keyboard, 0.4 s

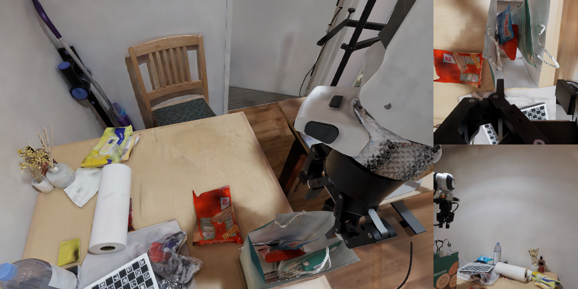R 166 349 145, -1 100 -1, 24 -1 -97, 61. Camera 788, 0 77 64, 100 0 0

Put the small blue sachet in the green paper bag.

> r1 w1 x1
